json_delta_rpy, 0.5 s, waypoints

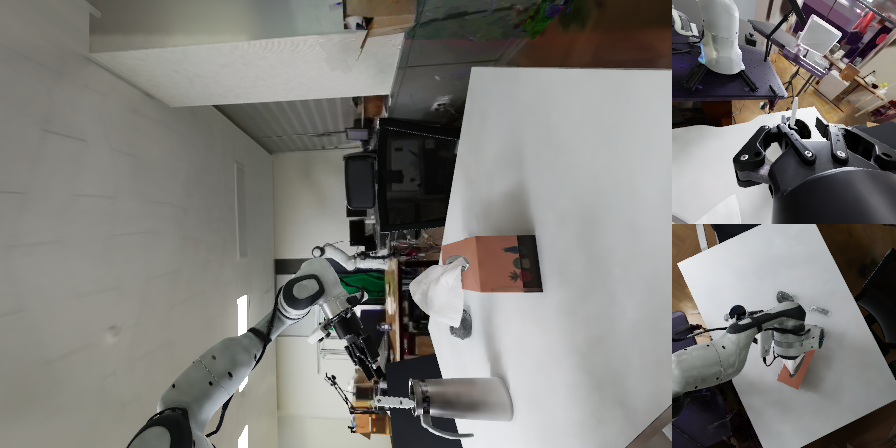R 447 103 330, -72 49 -50, 34 87 36, 53. Camera 97 -619 368, 82 57 7, 5 6 -100

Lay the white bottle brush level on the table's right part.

{"arm": {"position": {"x": -49.2, "y": 31.3, "z": -34.3}, "rotation": {"roll": -0.3, "pitch": -0.3, "yaw": -0.8}}}
